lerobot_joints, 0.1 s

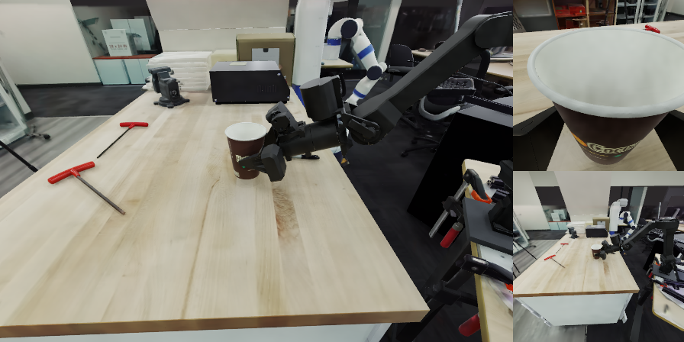R joints 20 113 61 31 0 0, 514 185 81, 88 32 -36, 34 -94 0, 74. Camera 255 547 334, 46 -69 -56, -84 -55 -1
{"j1.pos": 19.7, "j2.pos": 113.4, "j3.pos": 61.4, "j4.pos": 30.9, "j5.pos": -0.2, "j6.pos": -0.1, "grip.pos": 87}

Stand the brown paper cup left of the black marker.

{"j1.pos": 20.8, "j2.pos": 114.2, "j3.pos": 61.9, "j4.pos": 31.1, "j5.pos": 0.0, "j6.pos": 0.0, "grip.pos": 88}
